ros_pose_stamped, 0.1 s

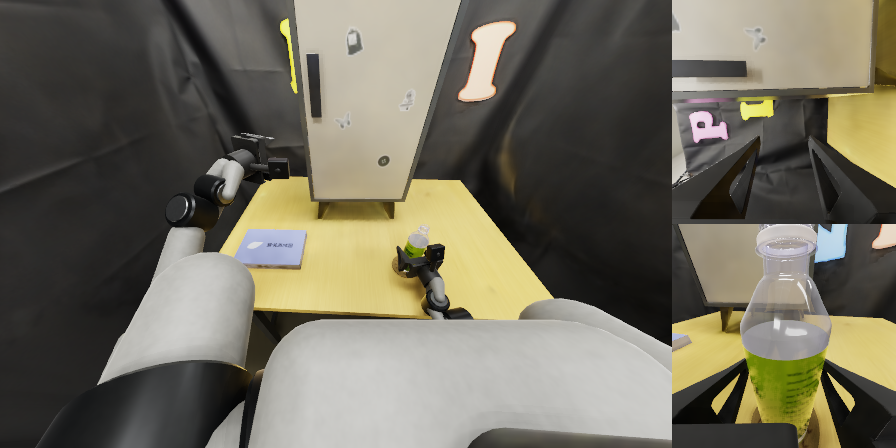R 461 -188 95, 98 21 0, 21 -98 0, 84. L 557 235 383, 92 -37 -14, -13 5 -99, 59. Base. Camera 63 61 597, 71 1 -70, 0 -100 -1
right_pose: {position: {x: 0.4609, y: -0.1879, z: 0.0953}, orientation: {x: -0.704, y: -0.075, z: -0.702, w: 0.075}}
right_gripper: {position: 0.0842}
left_pose: {position: {x: 0.5569, y: 0.2345, z: 0.3830}, orientation: {x: -0.422, y: 0.624, z: -0.545, w: 0.368}}
left_gripper: {position: 0.0589}
base: {forward: 0.0000, left: 0.0000, turn_left: 0.000}

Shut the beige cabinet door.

right_pose: {position: {x: 0.4602, y: -0.1880, z: 0.0963}, orientation: {x: -0.702, y: -0.076, z: -0.704, w: 0.076}}
right_gripper: {position: 0.0861}
left_pose: {position: {x: 0.5569, y: 0.2344, z: 0.3828}, orientation: {x: -0.422, y: 0.625, z: -0.545, w: 0.367}}
left_gripper: {position: 0.0596}
